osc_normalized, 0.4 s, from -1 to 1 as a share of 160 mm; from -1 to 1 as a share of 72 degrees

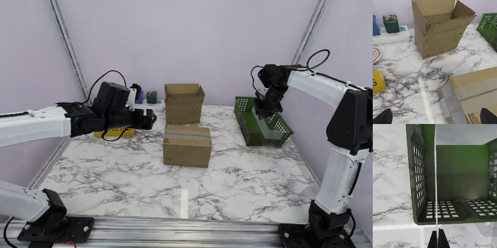R 416 -310 174, 28 -3 -96, 1 -100 4, 2. L 311 176 231, 77 -36 -52, -32 -93 18, 90. Camera -207 31 640, 77 -2 -64, 1 -100 5

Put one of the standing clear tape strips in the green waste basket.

[0.528, -0.048, -0.072, 0.012, -0.083, -0.005, 1.00, 0.000, 0.000, 0.000, 0.000, 0.000, 0.000, -1.00]
